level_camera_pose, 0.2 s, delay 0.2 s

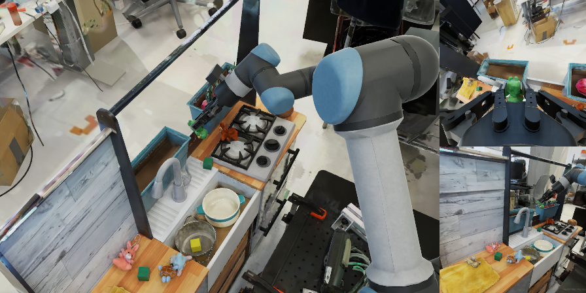R -62 913 881, -67 73 -17, 17 37 91, 34. Camera 1269, 0 76 65, 100 0 0
R484728470433573483517537591034

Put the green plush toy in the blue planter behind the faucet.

R455728458432571483517539590000
